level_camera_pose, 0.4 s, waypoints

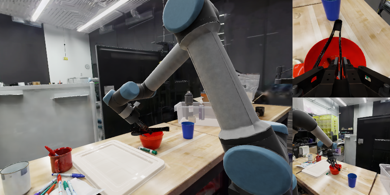R 3 264 761, 66 72 21, 31 -1 -95, 10. Camera 361, 0 10 99, 100 4 0
R501566440566572521531499405010

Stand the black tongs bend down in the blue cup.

R501564441566572521532499405000
